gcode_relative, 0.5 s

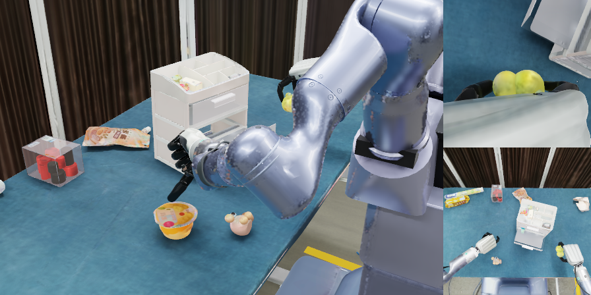R 314 -286 138, 17 36 -92, 97 11 23, 62, tips -5 86 126, -14 137 140, -22 84 85, -38 77 76, -54 79 68. L 395 150 114, 45 20 -87, 36 -93 -3, 103, tips -5 65 140, 3 154 140, 18 82 84, 32 76 70, 49 80 63. Camera -134 905 700, 43 -76 -48, -87 -49 0

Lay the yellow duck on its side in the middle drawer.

T1 G91 G1 X28.9 Y82.0 Z29.0 A-22.2 B-4.5 C18.1 S53.0
T2 G91 G1 X-5.7 Y13.7 Z-21.4 A-0.4 B-1.0 C5.0 S103.0
